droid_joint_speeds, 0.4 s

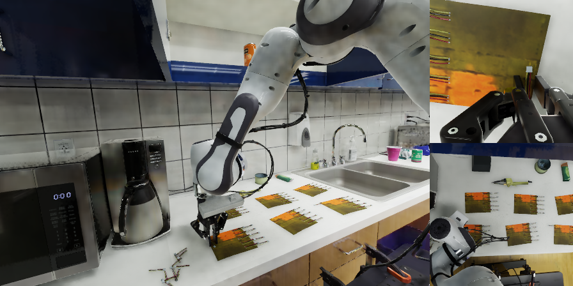R joints 27 31 5 -124 -7 152 31, 465 296 15, -2 -2 -100, -8 100 -2, 20. Camera -46 487 424, 91 -39 -13, -40 -91 -5

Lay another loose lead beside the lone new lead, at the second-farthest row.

[0.00, -0.01, 0.00, 0.00, 0.00, -0.01, 0.00, 0.77]
